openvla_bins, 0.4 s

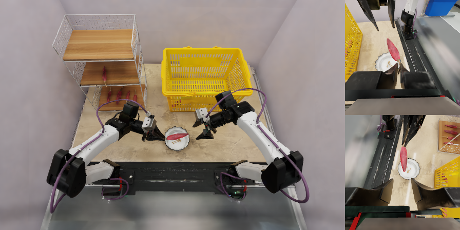R 110 77 829, -85 38 36, -20 -87 45, 58. L -47 107 844, 94 32 10, -22 82 -52, 7. Camera 957, 1 -48 -88

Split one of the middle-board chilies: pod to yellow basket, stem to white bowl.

128 128 127 128 128 128 175 128 128 128 128 128 127 17
